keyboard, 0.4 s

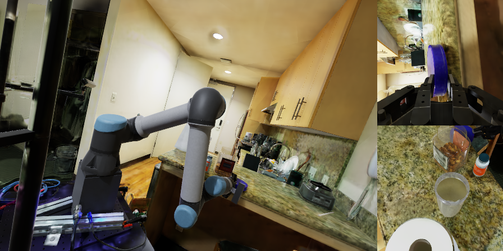R 357 345 806, 59 25 77, -16 97 -20, 21. Camera 368, 4 12 99, 96 -28 0

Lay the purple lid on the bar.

> f2 x21
